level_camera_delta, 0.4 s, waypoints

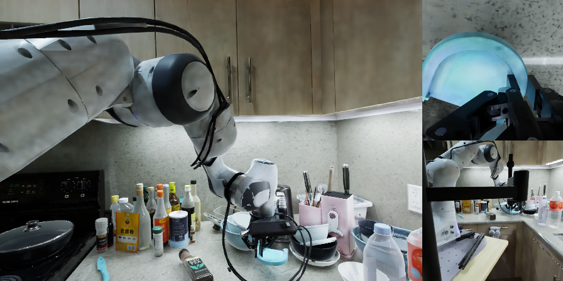R 157 402 723, -2 97 24, -100 0 -10, 16. Camera 477, 0 0 100, 100 2 0

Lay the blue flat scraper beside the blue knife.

R461481460499480500484
